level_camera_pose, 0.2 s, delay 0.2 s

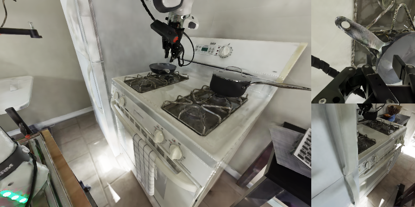R 80 114 672, -7 90 43, -63 -37 68, 40. Camera 284, 2 53 85, 100 -4 0
R520528418493590543437463568040

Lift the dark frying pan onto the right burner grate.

R528533432493587549437458566040
